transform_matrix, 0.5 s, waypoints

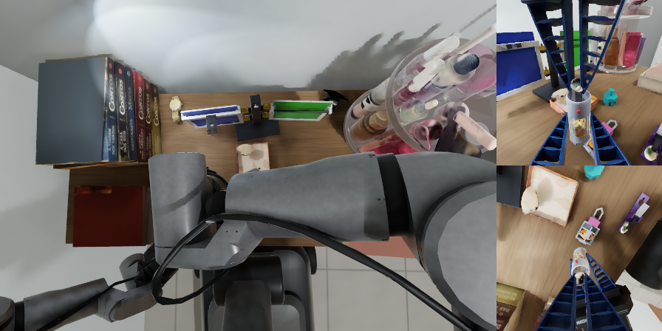R 288 58 149, 0 0 -100, -92 -38 0, 10. L 285 58 91, 69 -71 -11, -72 -70 1, 26. Camera 319 -39 700, 7 4 -100, -5 -100 -5
right matrix: 0.382 -0.924 0.001 0.288 -0.924 -0.382 0.004 0.058 -0.003 -0.002 -1.000 0.149; gripper: 0.010
left matrix: 0.079 -0.718 0.692 0.285 -0.072 -0.697 -0.714 0.058 0.994 0.007 -0.107 0.091; gripper: 0.026

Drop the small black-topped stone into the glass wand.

right matrix: 0.376 -0.927 0.004 0.289 -0.927 -0.376 0.003 0.057 -0.001 -0.004 -1.000 0.145; gripper: 0.025
left matrix: 0.077 -0.717 0.692 0.285 -0.071 -0.697 -0.714 0.059 0.995 0.005 -0.105 0.091; gripper: 0.000
